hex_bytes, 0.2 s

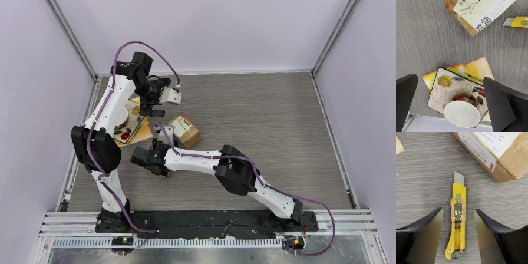R -148 901 434, 6 64 76, 100 -1 -7, 47. L -184 751 574, 38 90 19, -14 26 -95, 87. Camera 956, -3 86 51, 100 3 0

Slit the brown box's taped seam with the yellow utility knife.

7B58028408088017FD77E86C7D58A17557AB99D000
